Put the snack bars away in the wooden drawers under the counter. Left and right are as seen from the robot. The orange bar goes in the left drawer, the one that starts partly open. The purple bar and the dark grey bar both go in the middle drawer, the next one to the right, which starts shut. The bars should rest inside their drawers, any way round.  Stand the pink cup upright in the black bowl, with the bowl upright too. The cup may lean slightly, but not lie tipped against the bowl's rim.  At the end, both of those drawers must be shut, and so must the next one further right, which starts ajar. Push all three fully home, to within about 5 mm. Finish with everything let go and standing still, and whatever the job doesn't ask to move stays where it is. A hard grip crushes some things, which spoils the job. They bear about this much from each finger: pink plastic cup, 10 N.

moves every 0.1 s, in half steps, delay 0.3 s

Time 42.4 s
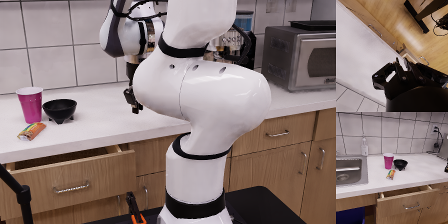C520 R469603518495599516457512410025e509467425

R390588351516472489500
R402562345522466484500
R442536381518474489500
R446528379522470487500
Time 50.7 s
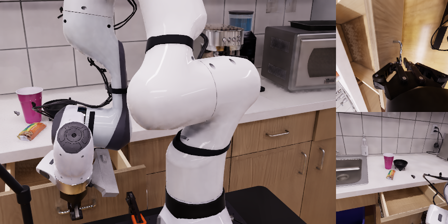C520 R432650457480587546532550420022e476485442

R516354489508506473500
R506324499514522478500
R495308504517536488500
R485338516506550505540
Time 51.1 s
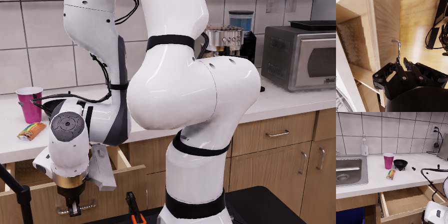C520 R433646455486590541534543416022e478481438

R481374528497560518540
R476412547488568526540
R470440563483570529530
R461454578478574529521
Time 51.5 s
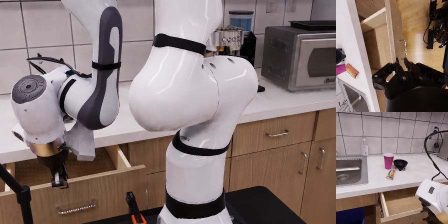C520 R428623457498589545518545413031e486469420

R448460588477574527511
R437462596477574527500
R430468595476574525500
R429474597474576521500
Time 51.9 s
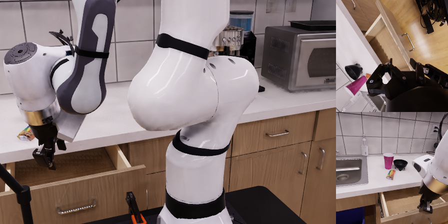C520 R423612466500592539478538410065e492466414

R429478597474576518500
R423480597472576514500
R422480596472578514500
R417480595470580513500
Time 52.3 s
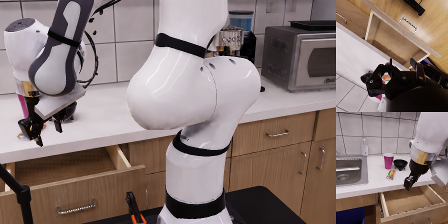C520 R413604482498595530439523424066e491467419

R415480596469582511500
R412480596468584509500
R409480597468584506500
R410508592468580503500
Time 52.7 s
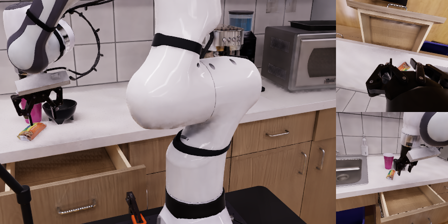C520 R402597501498598519410507457066e486473430

R411536588468576503500
R429570557474554501500e420610575
R444592528478534499500e430596555
R462576501484518498500
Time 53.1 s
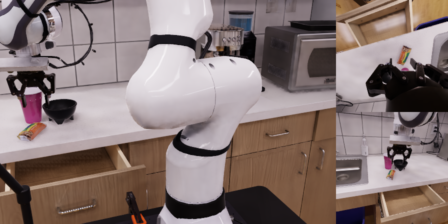C520 R392592518499600509400500496066e479483441

R472546484487508498500
R480518480490504497500
R486502479491504498500
R490500477492504497500
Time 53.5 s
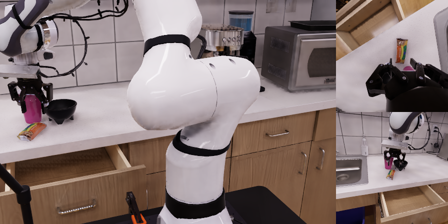C520 R387603524499600504400499509066e473492449

R492504474491502496500
R493506477492502497500
R494506485
R498506496
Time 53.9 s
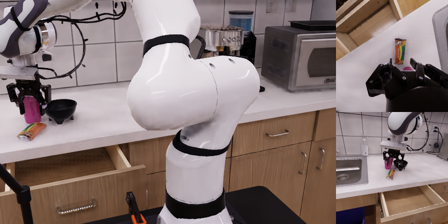C520 R386603523499600503401499511066e472494449

R502504501
R503502502
hold
hold
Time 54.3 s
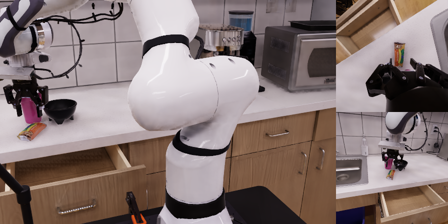C520 R385604521500600500401500512066e471495449

hold
R500520500
R500542500
R499562502
R498572503
R495568506
